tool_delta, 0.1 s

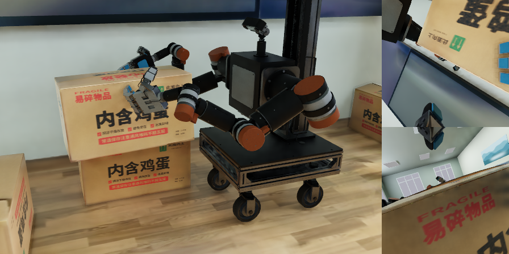R -265 369 2020, 42 -13 -90, 48 -80 34, 142, tips -101 -34 150, -171 -210 119, -143 -230 115, -112 -247 114. L -180 369 1619, 30 -36 88, -47 75 47, 140, tips -104 36 147, -154 200 130, -123 215 130, -94 233 128. Camera 1111, 0 34 94, 100 0 0

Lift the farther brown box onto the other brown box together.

R501501496500500500500t500499500i500500500m500500500r500500500 L500503505500500500504t500500500i500500500m500501500r500501500
